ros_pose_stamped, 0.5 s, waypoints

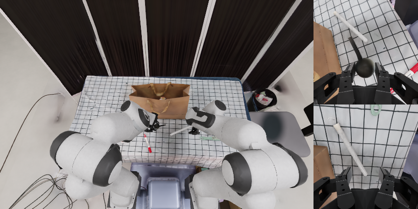R 337 -168 135, -1 31 -95, -100 -4 0, 52. L 341 65 143, 4 -47 -88, -92 32 -21, 37. Camera -95 27 1182, 50 3 -86, 4 -100 -1
right_pose: {position: {x: 0.3372, y: -0.1680, z: 0.1348}, orientation: {x: -0.712, y: 0.684, z: 0.113, w: 0.111}}
right_gripper: {position: 0.0518}
left_pose: {position: {x: 0.3408, y: 0.0648, z: 0.1433}, orientation: {x: 0.543, y: -0.804, z: 0.212, w: 0.117}}
left_gripper: {position: 0.0365}

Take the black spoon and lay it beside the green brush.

right_pose: {position: {x: 0.3467, y: -0.0203, z: 0.1941}, orientation: {x: -0.685, y: 0.653, z: 0.238, w: 0.219}}
right_gripper: {position: 0.0521}
left_pose: {position: {x: 0.3407, y: 0.0649, z: 0.1430}, orientation: {x: 0.542, y: -0.805, z: 0.212, w: 0.117}}
left_gripper: {position: 0.0004}
